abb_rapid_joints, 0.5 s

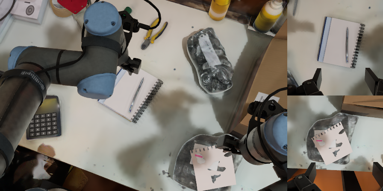R joints -47 -61 -134 -71 87 40, 312 -166 316, 9 0 -100, 6 -100 0, 88. L joints -76 -84 -126 -52 88 13, 448 231 277, 14 0 -99, 1 -100 0, 69. Camera 70 14 1135, 35 13 -93, 35 -94 0
T_ROB_R: MoveAbsJ [-46.6,-61.1,-133.6,-71.1,86.7,39.5], vmax, fine, tool0;
T_ROB_R: g_MoveTo 87.6;
T_ROB_L: MoveAbsJ [-75.7,-83.8,-126.1,-52.3,88.4,13.2], vmax, fine, tool0;
T_ROB_L: g_MoveTo 68.7;

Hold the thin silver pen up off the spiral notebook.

T_ROB_R: MoveAbsJ [-42.5,-75.8,-141.2,-52.6,90.1,41.8], vmax, fine, tool0;
T_ROB_L: MoveAbsJ [-81.6,-104.9,-124.8,-40.2,90.2,7.5], vmax, fine, tool0;
T_ROB_L: g_MoveTo 57.8;
